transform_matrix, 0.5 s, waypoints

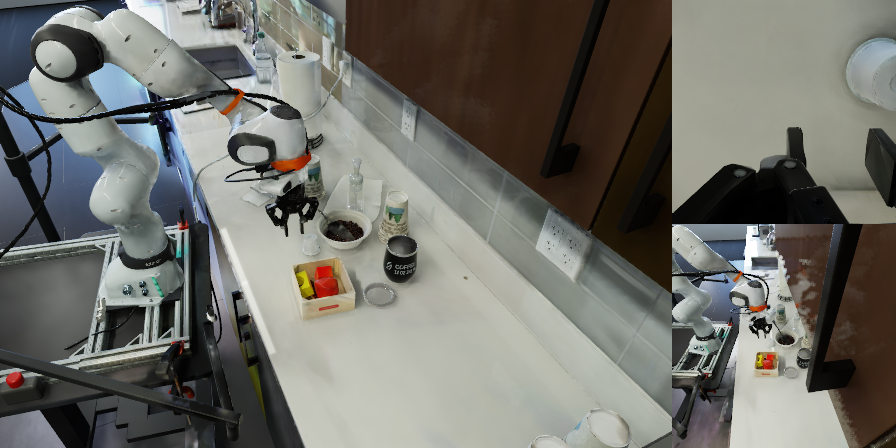R 383 -54 105, 0 0 -100, 100 3 0, 38. Camera 260 -1049 925, 18 76 -63, 97 -23 0
matrix: -0.035 0.999 0.003 0.383 0.999 0.035 0.004 -0.054 0.003 0.003 -1.000 0.105; gripper: 0.038

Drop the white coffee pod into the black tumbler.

matrix: -0.460 0.888 0.001 0.397 0.888 0.460 0.003 -0.049 0.002 0.003 -1.000 0.097; gripper: 0.074
